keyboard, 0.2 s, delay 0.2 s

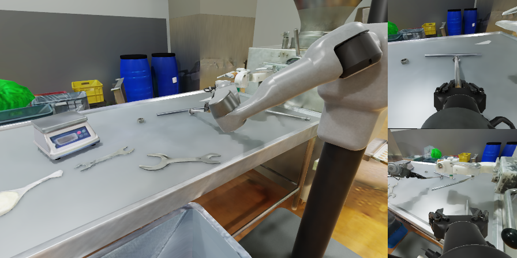R 733 236 1181, -72 58 37, 46 1 89, 89. L 72 402 1163, -32 58 75, 92 0 39, 20. Camera 506, 0 41 91, 100 1 0

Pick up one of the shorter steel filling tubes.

L> d2 f30 s4 i2 j1 x20
